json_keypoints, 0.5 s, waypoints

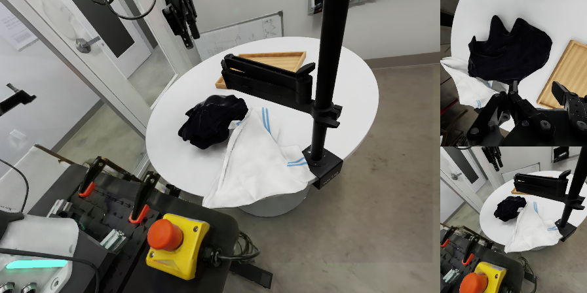R 578 -83 274, -6 -2 -100, 98 19 -6, 57. Camera 132 -423 451, 47 47 -74, 37 -87 -32
{"arm": {"points": [584.3, -80.3, 393.6, 539.8, -90.5, 276.1, 615.6, -75.8, 271.5]}}

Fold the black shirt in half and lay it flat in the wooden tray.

{"arm": {"points": [646.6, -72.7, 325.7, 610.6, -69.4, 206.2, 679.2, -77.1, 205.2]}}
